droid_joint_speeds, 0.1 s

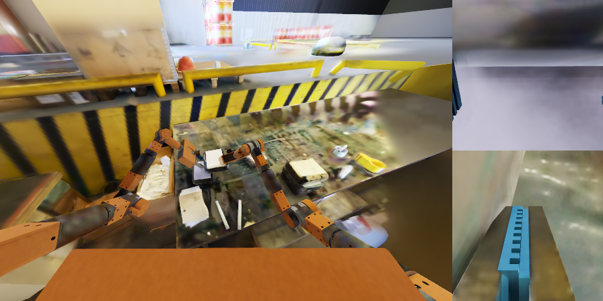R joints 142 -103 -110 -67 6 82 3, 625 -8 113, 56 24 -79, 40 -92 1, 0. L joints -130 -87 114 -79 -48 93 47, 606 166 113, 10 -57 -82, -98 -18 1, 64. Torso joints 137. Base. Camera 59 -1 703, 74 1 -67, 0 -100 -2

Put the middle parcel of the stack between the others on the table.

[-0.01, 0.10, 0.05, -0.02, 0.08, 0.00, -0.09, 1.00, -0.05, -0.10, 0.05, 0.11, 0.06, -0.08, -0.03, 0.27, 0.000, 0.000, 0.000, 0.00]
